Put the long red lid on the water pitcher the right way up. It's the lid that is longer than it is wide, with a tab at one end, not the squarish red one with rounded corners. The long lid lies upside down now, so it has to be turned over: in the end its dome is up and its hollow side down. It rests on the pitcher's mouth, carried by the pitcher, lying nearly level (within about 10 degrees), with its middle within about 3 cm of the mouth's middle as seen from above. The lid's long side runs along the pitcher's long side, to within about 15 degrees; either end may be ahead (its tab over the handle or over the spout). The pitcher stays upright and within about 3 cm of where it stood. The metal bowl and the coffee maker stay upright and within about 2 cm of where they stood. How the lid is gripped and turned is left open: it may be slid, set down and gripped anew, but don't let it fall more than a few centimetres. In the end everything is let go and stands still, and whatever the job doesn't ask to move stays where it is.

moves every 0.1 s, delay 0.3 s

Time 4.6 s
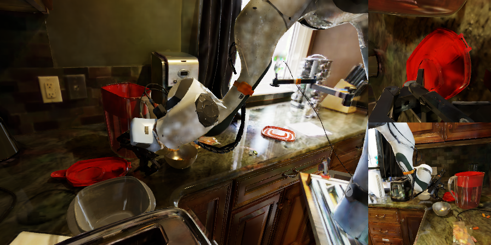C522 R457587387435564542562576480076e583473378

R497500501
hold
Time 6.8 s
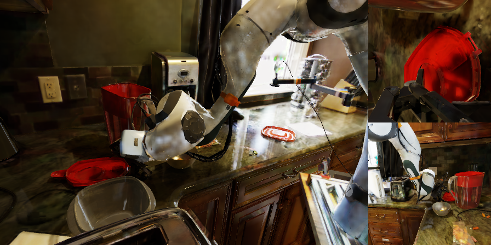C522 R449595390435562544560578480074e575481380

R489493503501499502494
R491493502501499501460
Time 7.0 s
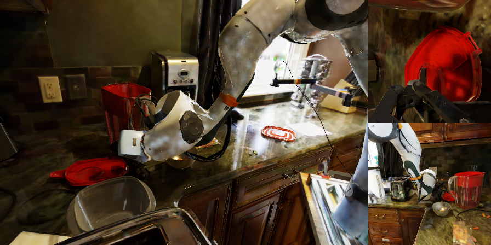C522 R448595390434562544560578480070e575482381

R494496501501499501460
R497498500500500500460
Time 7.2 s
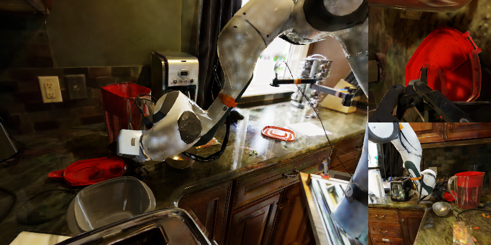C522 R446594391434561544559578480064e574482381

R498500500500500500460
R499500500500500500460
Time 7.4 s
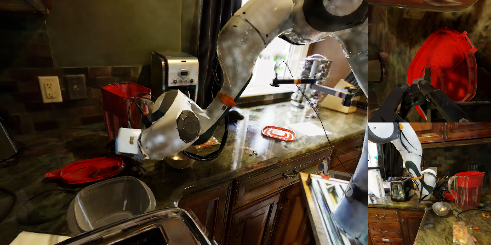C522 R445593391433560544558579481051e574482381

R499500500500500500468
R499500500500500500478
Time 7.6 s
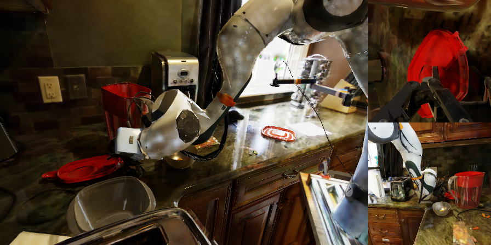C522 R445593391433560544558579481032e574482381

R499500500500500500486
R499500500500500500486
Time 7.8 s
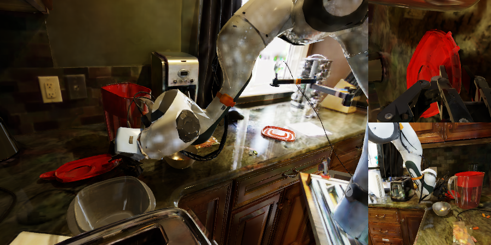C522 R445593391433560544558579481014e574482381

R500500500500500500486
hold
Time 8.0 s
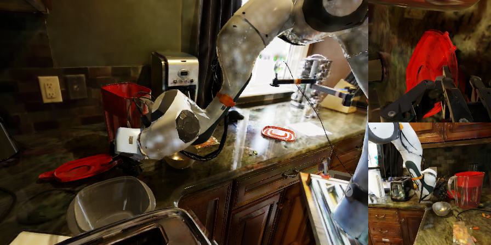C522 R445593391433560544558579481014e574482381

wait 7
R501495500
R501491500
R503476499498500499490
R505462498495501499490
R508444496490502498490
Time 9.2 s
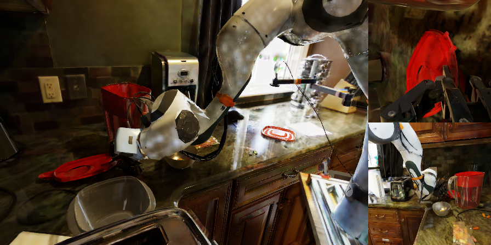C522 R445593391433560544558579481014e574482381

R512431496485502497490
R517423497482503497490
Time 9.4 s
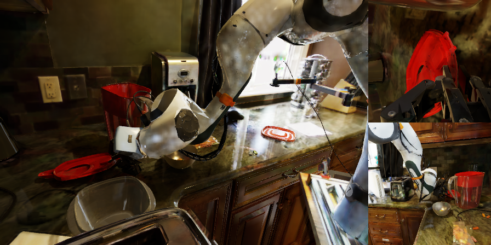C522 R444590391434560544558579479014e575481380

R521421497480503497490
R525423495479503497490
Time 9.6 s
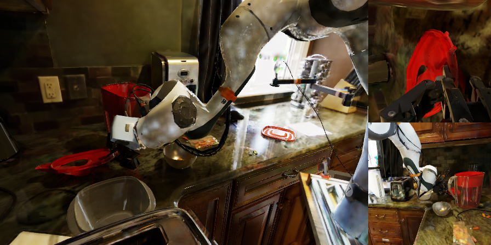C522 R444582390435564541558577472014e579478380

R526427492480502497490
R524450493486501497490
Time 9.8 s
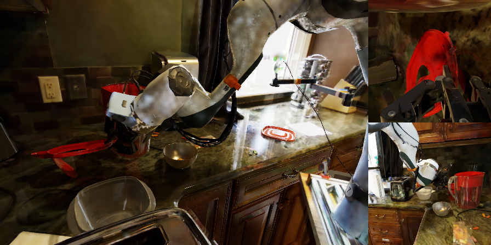C522 R444570391437569536557573462014e584473379

R523453492487500497490
R523453492485501497490
